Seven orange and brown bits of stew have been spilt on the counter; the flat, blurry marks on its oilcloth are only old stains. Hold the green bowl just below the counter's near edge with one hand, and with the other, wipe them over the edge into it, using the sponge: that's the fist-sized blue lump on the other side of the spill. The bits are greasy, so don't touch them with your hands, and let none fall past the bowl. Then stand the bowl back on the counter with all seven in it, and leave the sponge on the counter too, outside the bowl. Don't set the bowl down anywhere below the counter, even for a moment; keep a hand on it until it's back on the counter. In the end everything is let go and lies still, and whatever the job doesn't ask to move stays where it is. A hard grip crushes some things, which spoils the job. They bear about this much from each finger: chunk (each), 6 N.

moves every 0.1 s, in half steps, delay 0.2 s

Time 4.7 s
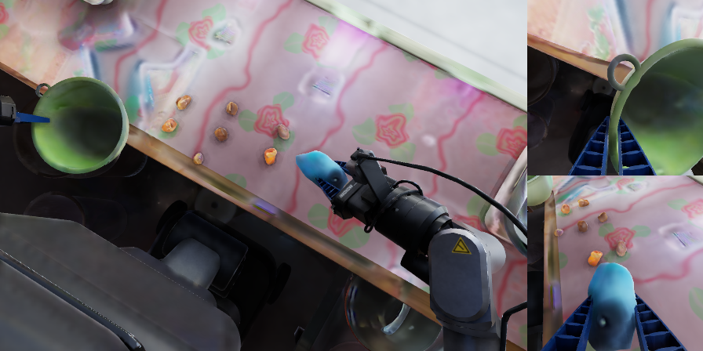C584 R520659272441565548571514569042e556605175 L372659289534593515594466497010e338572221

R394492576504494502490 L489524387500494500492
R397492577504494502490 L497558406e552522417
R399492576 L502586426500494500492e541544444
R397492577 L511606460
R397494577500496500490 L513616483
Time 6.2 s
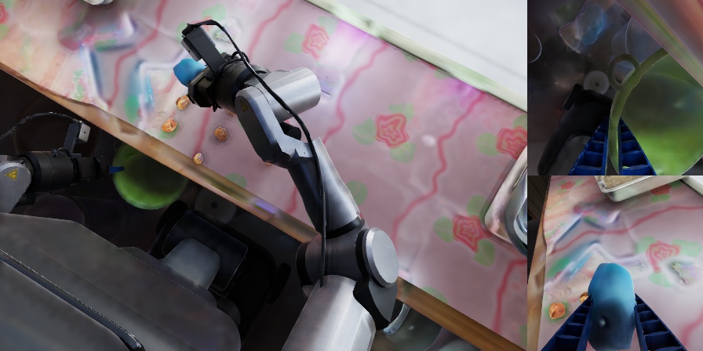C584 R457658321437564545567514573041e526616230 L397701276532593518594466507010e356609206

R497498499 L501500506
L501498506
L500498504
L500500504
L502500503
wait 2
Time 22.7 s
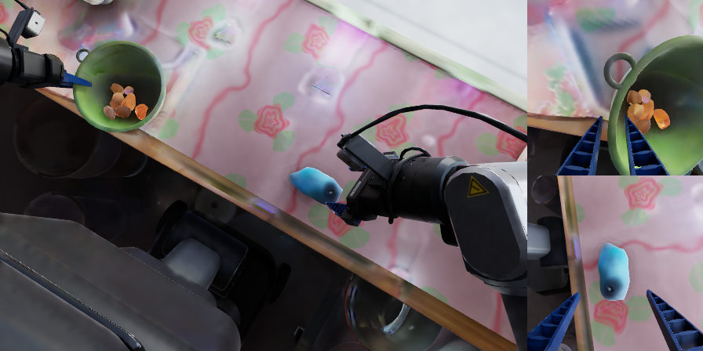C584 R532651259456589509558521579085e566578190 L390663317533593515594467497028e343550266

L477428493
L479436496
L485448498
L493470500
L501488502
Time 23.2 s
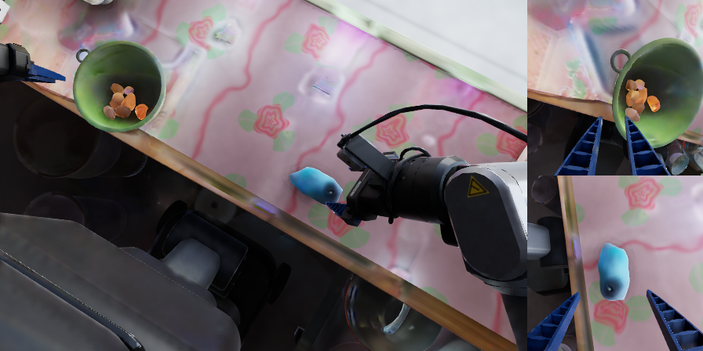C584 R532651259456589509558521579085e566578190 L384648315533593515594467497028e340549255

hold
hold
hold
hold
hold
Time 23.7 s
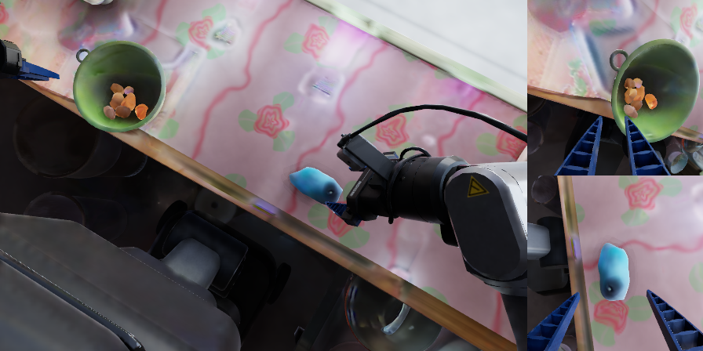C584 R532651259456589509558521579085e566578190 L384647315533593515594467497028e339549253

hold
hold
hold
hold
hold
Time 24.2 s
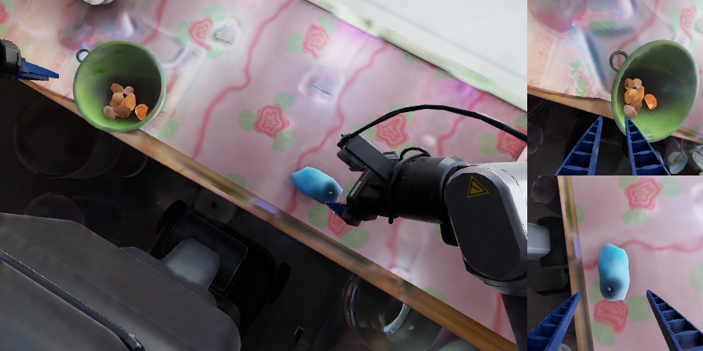C584 R532651259456589509558521579085e566578190 L384647315533593516594467497028e339549253

hold
hold
hold
hold
hold
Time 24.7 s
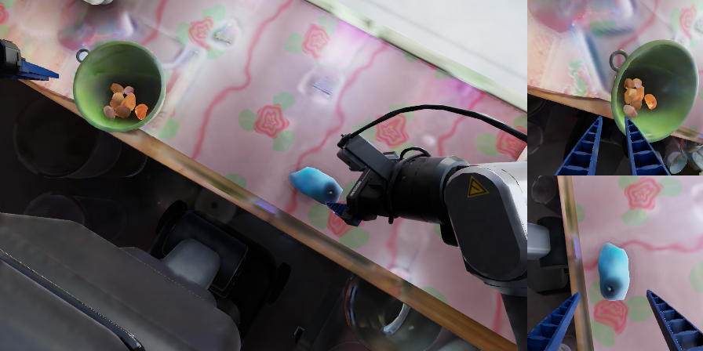C584 R532651259456589509558521579085e566578190 L384647315533593516594467497028e339549253

done
